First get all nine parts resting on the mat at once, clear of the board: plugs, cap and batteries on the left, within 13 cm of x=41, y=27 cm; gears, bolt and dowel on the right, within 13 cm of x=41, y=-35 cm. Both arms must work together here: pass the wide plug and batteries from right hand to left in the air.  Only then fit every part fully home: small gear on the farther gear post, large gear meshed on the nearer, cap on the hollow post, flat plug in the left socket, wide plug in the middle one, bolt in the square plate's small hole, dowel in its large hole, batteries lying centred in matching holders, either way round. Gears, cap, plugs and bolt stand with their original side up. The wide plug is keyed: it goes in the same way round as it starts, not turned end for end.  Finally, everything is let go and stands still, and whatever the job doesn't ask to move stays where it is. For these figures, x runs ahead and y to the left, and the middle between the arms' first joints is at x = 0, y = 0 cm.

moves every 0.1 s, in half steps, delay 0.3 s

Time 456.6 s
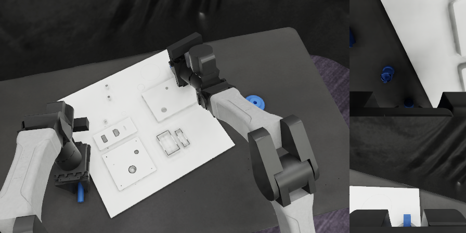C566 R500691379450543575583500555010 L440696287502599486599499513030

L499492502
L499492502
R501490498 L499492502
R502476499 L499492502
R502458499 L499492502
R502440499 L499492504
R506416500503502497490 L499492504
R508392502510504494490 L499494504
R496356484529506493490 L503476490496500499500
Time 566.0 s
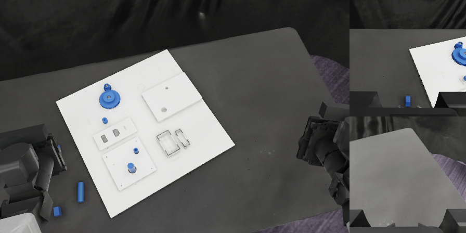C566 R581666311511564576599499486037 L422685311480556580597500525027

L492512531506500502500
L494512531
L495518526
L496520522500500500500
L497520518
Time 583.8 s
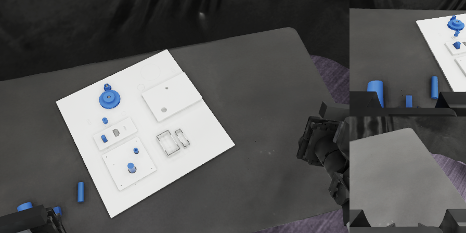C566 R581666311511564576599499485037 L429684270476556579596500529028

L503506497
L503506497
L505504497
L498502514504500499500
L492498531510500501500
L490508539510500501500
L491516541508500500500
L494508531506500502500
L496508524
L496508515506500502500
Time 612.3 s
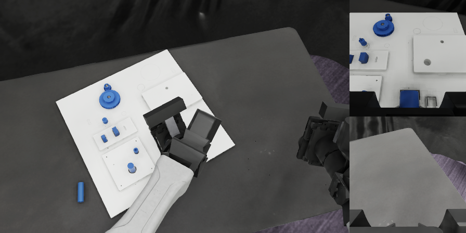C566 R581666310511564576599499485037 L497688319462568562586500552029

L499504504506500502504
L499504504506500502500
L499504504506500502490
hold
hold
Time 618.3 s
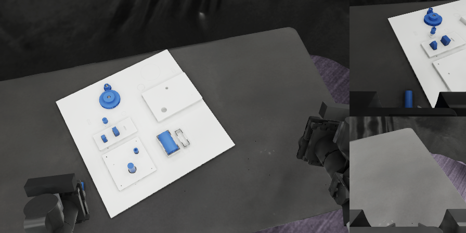C566 R581666310511564576599499485037 L440690285490562578599500513027

L503502513
L504506509
L503510505500502500500
L503512503
L505516497
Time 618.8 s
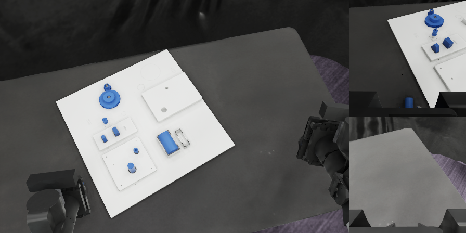C566 R581666310511564576599499485037 L440691288490560579599500513027

L505516495496502499500
L506516493
L504516493
L504514493
L506512493
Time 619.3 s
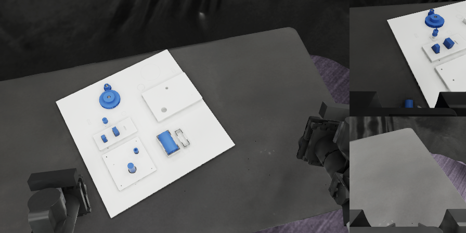C566 R581666310511564576599499485037 L440693288490561579599500513027

L506512493
L504512491
L504510491
L504510491
L504510491
L504508493
L503504497
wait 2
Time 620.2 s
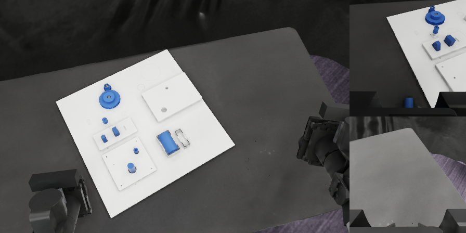C566 R581666310511564576599499485037 L440694287490562578599500513027

L502500501500502500480
L502500501500502500480
L502500501500502500492
hold
hold
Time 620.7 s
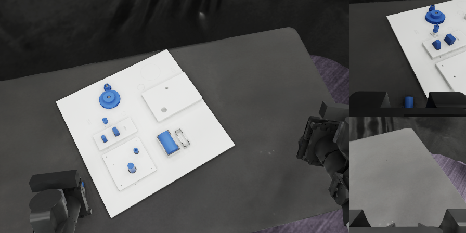C566 R581666310511564576599499485037 L440694287490562578599500513011

hold
L500488500
L500474500
L500454500
L499436498
L496416501502496501490
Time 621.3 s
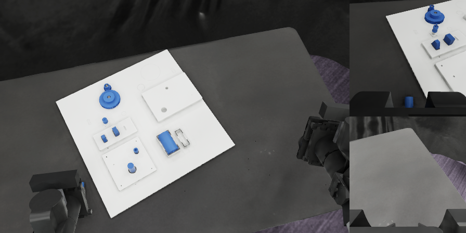C566 R581666310511564576599499485037 L440694287491562578599499512011

L493406504504494501490
L488404505502480501490
L485406500501466498490
L511414515501450496490
L542420530503442495490
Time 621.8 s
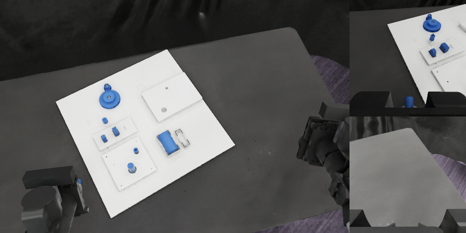C566 R581666310511564576599499485037 L440683288490561579599499513011

L587440547504446493490
L607466559501450490490
L617492559494454490490
L617498557492458490490
L619490558494460490490
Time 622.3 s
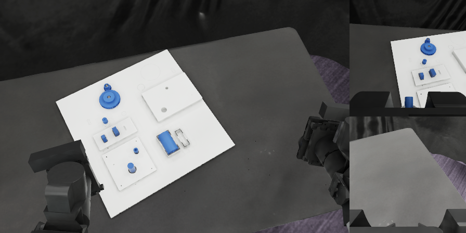C566 R581666310511564576599499485037 L459670301476559577594494534011

L621484558496462491490
L622486556493464494490
L623492551489468495490
L608512536483476504490
L591530522477482509490
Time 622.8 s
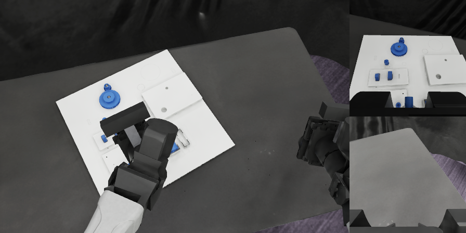C566 R581666310511564576599499485037 L487670316471562573588488546011

L553548510483492510490
L525558507491498510490
L493564488491500512490
L486564490493498511490
L481560485491498512490
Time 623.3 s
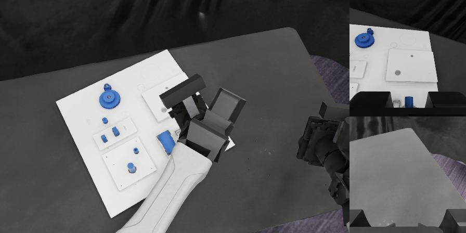C566 R581666310511564576599499485037 L511675327470567568586489549011

L480548482491498512490
L484528490496498509490
L489514495498498508490
L491502502500498506490
L495498505
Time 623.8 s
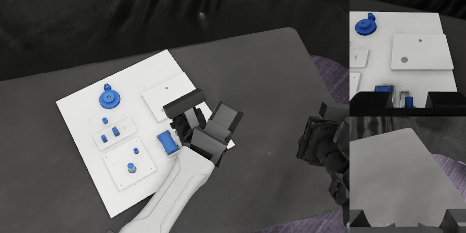C566 R581666310511564576599499485037 L508687322466571562587498550011

L495498505
L495498505
L495496505
L497494505
L497490503
L498490501
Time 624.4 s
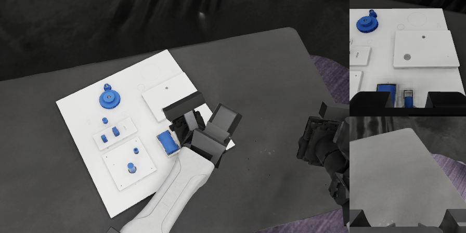C566 R581666310511564576599499485037 L507688322464570561586500550011

L499496498
hold
hold
hold
hold
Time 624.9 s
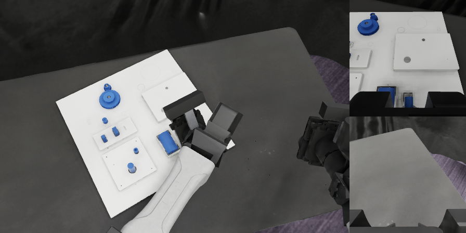C566 R581666310511564576599499485037 L507687323463569562586500551011

hold
L496502499
L496506499
L496510501
L496514501
L496516501
L496518501
L496520501
L498522501
L497520505
L498520508
L499518512
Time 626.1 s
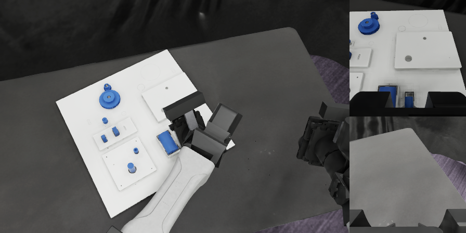C566 R581666310511564576599499485037 L506688322463570561586502550011

L496518514
L497518512505500497490
L497520512506500500490
L500520508512500503490
L504510509515498504490
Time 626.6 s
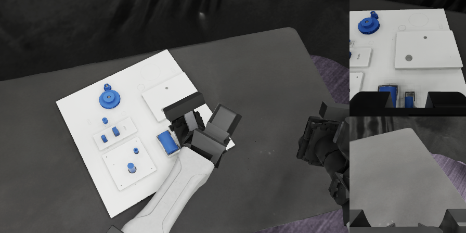C566 R581666310511564576599499485037 L506689323463569562586501550011

L503506505517498506490
L502502501514500508490
L500496500513500505490
L500496500508500500490
L502496499
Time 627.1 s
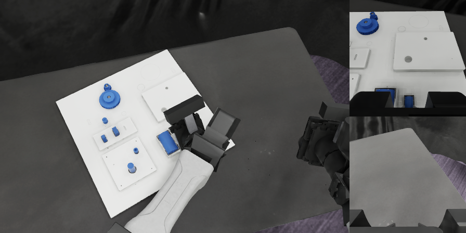C566 R581666310511564576599499485037 L506692324460564566586502551011

L505496497
L505496497
L502496499
L502496499
L502496499
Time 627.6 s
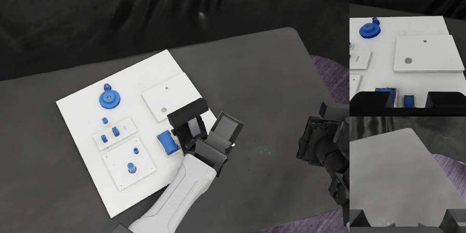C566 R581666310511564576599499485037 L506692324459561568586501551011

L505496497
L505496497
L502496499
L502498499
L502496499
L504498499499502498516
L502498499499502498516
L502498499500502500515
L498496499
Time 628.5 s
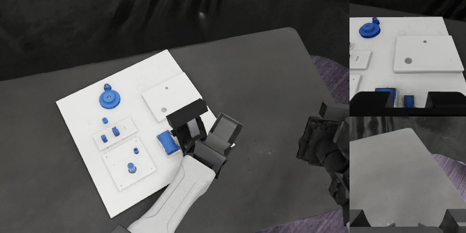C566 R581666310511564576599499485037 L506692324460562568586500551020

L497490503
L495488505
L495488505
L495488505
L497488505
